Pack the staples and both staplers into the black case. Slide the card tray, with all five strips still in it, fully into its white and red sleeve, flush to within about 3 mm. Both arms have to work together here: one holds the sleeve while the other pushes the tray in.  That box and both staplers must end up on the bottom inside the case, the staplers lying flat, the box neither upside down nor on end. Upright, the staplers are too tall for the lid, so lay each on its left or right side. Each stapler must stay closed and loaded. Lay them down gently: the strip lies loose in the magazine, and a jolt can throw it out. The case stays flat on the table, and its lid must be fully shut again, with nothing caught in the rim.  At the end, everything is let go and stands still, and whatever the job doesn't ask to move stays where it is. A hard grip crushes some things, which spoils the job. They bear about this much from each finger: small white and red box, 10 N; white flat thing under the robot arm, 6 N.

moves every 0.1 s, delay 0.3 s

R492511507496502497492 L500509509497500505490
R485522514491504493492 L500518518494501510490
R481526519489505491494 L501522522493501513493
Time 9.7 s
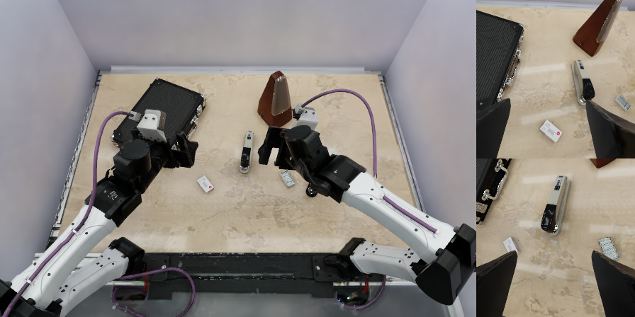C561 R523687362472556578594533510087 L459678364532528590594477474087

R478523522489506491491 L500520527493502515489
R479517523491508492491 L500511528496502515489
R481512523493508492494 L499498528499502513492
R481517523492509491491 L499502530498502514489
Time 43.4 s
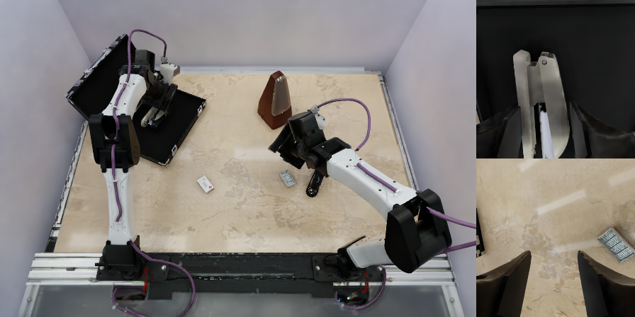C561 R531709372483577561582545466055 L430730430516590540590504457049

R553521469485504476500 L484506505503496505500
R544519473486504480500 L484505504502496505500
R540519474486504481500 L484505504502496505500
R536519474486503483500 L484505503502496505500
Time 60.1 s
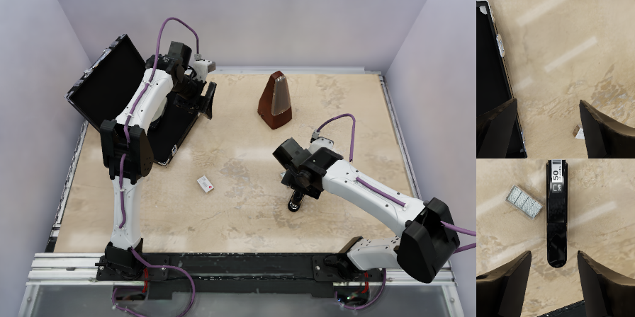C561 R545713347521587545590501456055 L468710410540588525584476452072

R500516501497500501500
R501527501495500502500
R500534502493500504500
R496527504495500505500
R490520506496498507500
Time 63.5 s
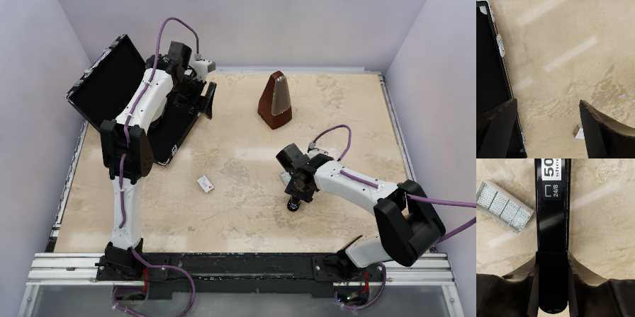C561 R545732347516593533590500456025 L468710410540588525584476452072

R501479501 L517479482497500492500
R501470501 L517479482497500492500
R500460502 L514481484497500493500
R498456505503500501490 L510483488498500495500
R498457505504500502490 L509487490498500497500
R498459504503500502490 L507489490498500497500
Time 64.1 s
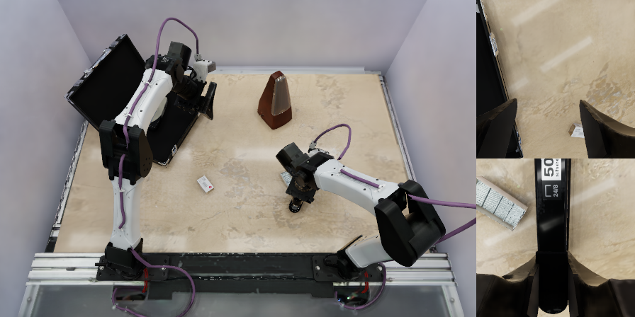C561 R546729346518594530590497456025 L469708408543587524583472452072

R498460503503500502490 L507489491
R484466511505501507490 L507489493
R471473519509501513490 L505490495
R465479521510501515490 L503494497
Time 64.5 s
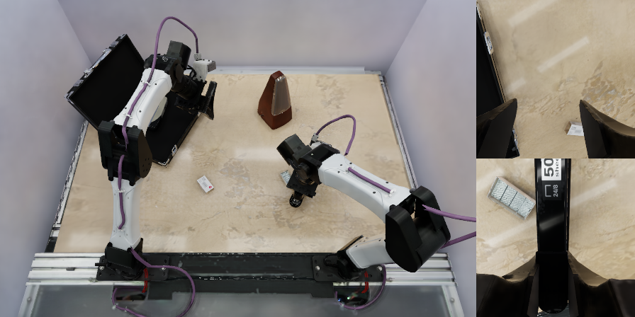C561 R545720347517593531590498456025 L470707407545586523583470453072

R456484525511500519490 L501498499
R449485531513501522490 L499500501
R448485533513501523490
R445485536514501524490
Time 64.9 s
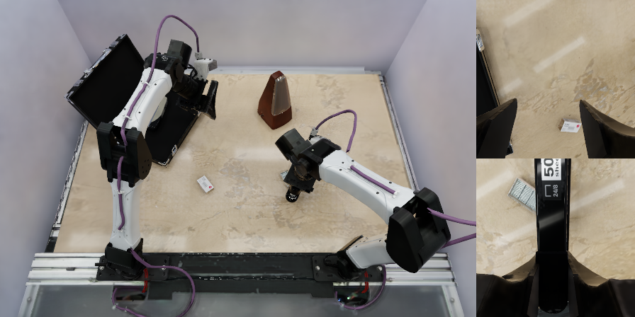C561 R540717349512593535589506455025 L472704405546586522582468453072

R443484537514500525490
R445484535514500524490
R443484535514500525490
R442483535515500526490
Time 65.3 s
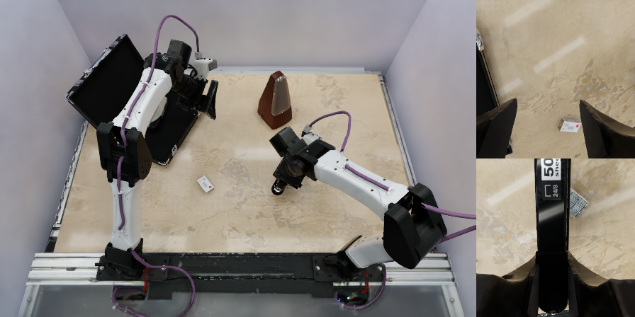C561 R530717356499590543586523455025 L472704405546586522582468453072

R445483533514500525490
R444483533514500525490
R443482534515499526490
R445480533515499525490
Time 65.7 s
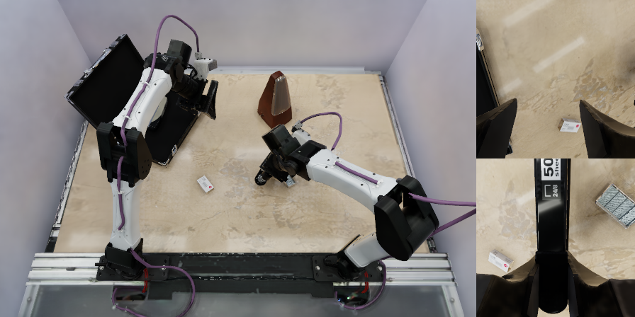C561 R518718363485585551581540457025 L472704405546586522582468453072

R443478533515499527490
R441475534516499528490
R444473533516499527490
R442472533517499528490
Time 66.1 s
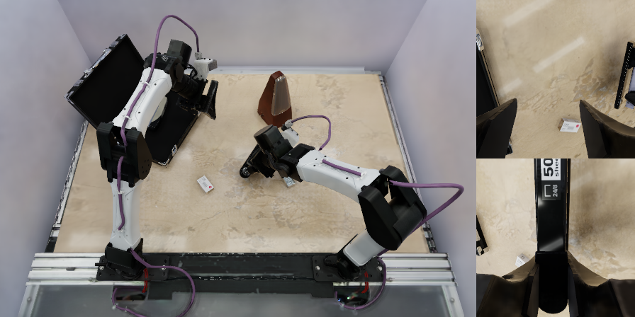C561 R507720370474578557573554459025 L472704405546586522582468453072

R442469534518499528490
R444467532517499528490
R442464533518498529490
R442458534519498530490
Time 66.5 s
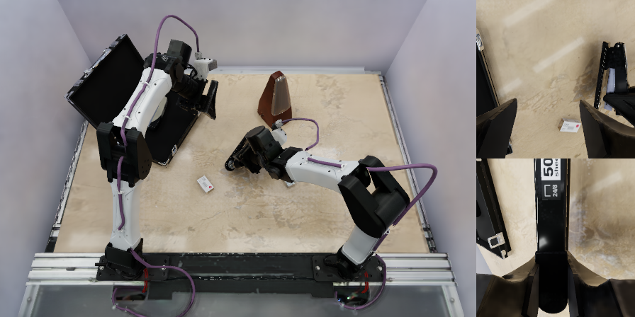C561 R495722377464569563564567462025 L472704405546586522582468453072

R451452530518498526490
R452446529518498526490
R461440524517498523490
R464441523516498521490
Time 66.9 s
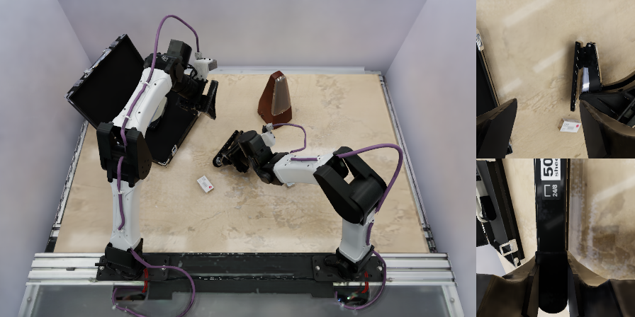C561 R486728382458561567555576465025 L472704405546586522582468453072

R465446521515497520490
R463451521515497520490
R462453522515497521490
R463453520515497520490
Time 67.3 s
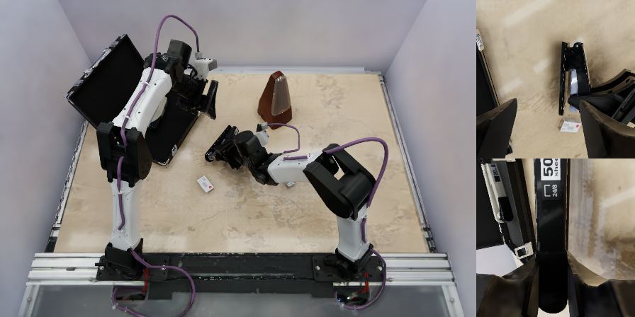C561 R481725385453554570548582469025 L472704405546586523582468453072

R466449518514497520490
R468446518515497519490
R469444517515497519490
R469446516515497519490
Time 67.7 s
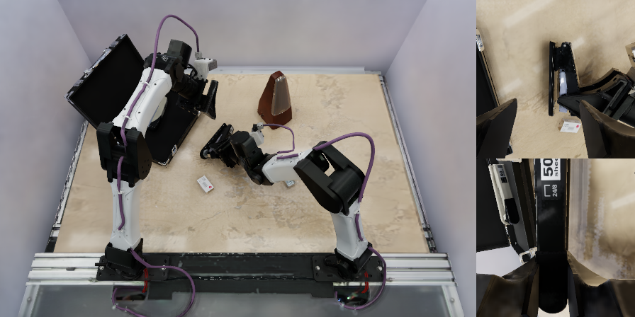C561 R477727388451549572543585471025 L472704406546586523582468452072

R470448515514497518490
R473449514513497517490
R476449512513498516490
R478448511512498515490
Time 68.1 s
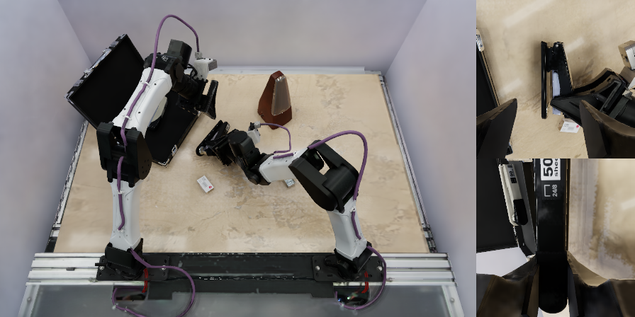C561 R473726390449545573539588474025 L472704406546586523582468452072

R479449511512497515490
R480450511512498514490
R481451511512498514490
R483453510511498513490
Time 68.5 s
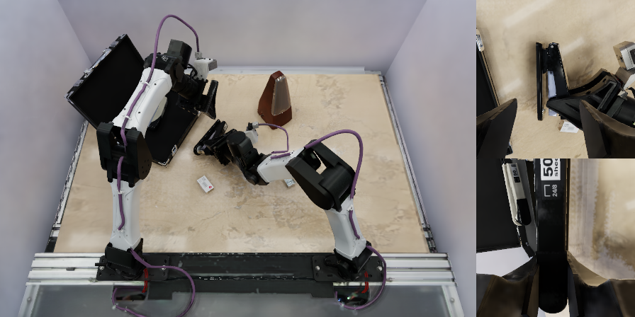C561 R472726390448543574537589474025 L472704406546586523582468452072

R487462506509498511490
R492474502507498508490
R496484500504498505490
R498489500503499503490
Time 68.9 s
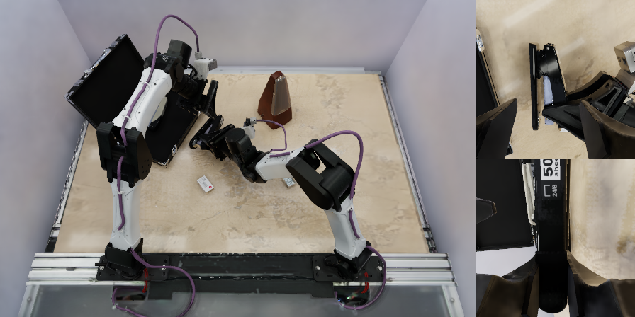C561 R468718393445534576530593480025 L472704406546586523582468453072

R500494500
R501497500
hold
hold
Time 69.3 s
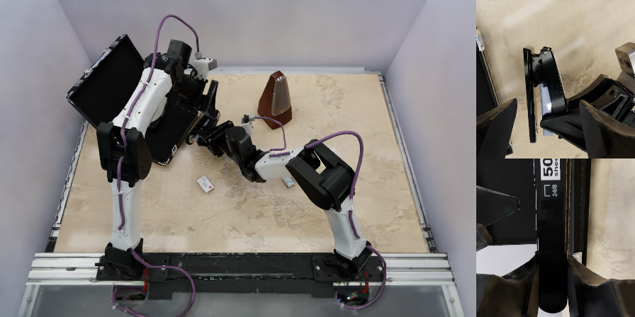C561 R467714394442529576526595484025 L472704406546586523582468453072

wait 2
L502509499
L504516498
L504518497
L505514498501500501500
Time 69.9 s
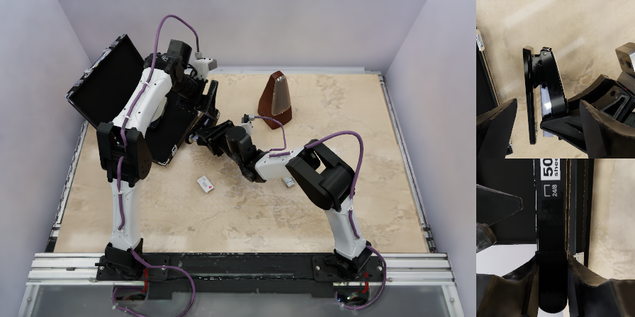C561 R467714394442528576526595484025 L472704406546586523582468452072

L507506501504500500500
L508503501504500500500
L507502500503500499500
L506501501503500499500
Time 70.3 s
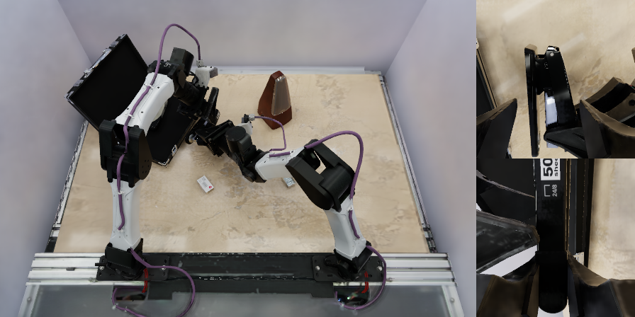C561 R467714394442528576526595484025 L472712405545587521583469453072

L505500500
L505500499
L506500499
L506499498
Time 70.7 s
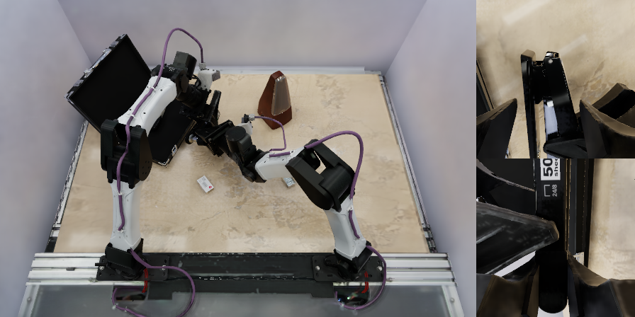C561 R467714394442528576526595484025 L473715405545587522582469452072

L505498498
L504496498
L503494498
L503494498
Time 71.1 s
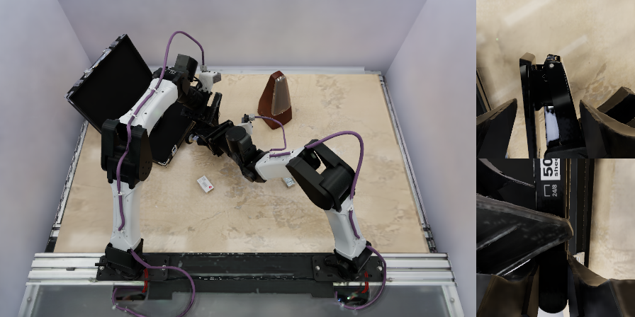C561 R467714393442528576526595484025 L473717405545587522582470452072

L503494498
L503494498
L503494498
L502496498
hold
